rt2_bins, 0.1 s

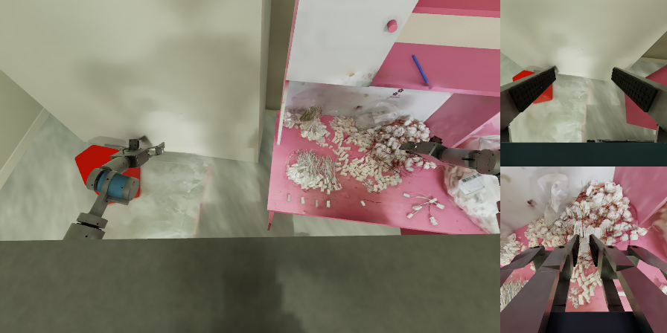R 516 -569 120, 59 -11 -80, -44 -88 -20, 18. L 566 397 104, 73 1 -69, 2 -100 0, 92. Base. Camera 59 1 886, 46 1 -89, -1 -100 -2

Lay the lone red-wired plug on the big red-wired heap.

0 127 125 124 128 130 128 212 128 128 128 128 128 128 4 128 128 128
